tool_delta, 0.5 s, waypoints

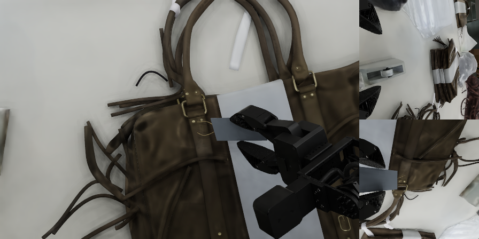R 34 773 66, -60 74 31, -25 -54 81, 43. L -540 651 -57, 27 58 77, 94 1 -34, 92. Camera 906, -8 99 11, 100 8 0

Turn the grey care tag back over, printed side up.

R513504499501488462498
